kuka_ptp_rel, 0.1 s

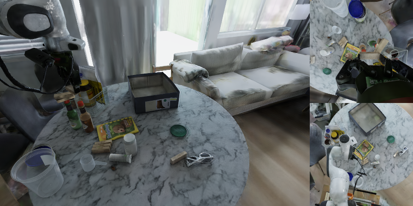R joints 8 -5 2 -129 2 125 12, 497 100 243, -2 3 -100, 6 100 3, 73. Camera 231 -515 567, 67 47 -57, 57 -82 0

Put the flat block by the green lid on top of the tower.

PTP_REL {A1 0.11, A2 -0.06, A3 0.15, A4 -0.06, A5 0.00, A6 -0.05, A7 0.39}
GRIP(32.9)
